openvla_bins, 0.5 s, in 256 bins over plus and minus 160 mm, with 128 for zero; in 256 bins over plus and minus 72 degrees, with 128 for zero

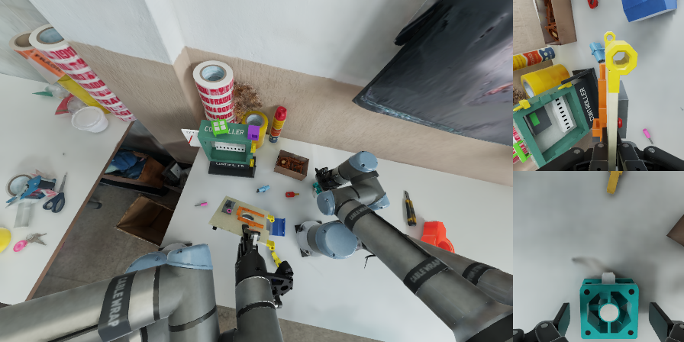R 339 83 797, -8 37 92, -31 -89 33, 85. L -36 184 482, -17 -40 90, -35 88 32, 8. Camera 762, 7 -38 -92

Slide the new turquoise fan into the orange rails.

128 128 128 128 128 128 130 128 128 128 128 128 128 0
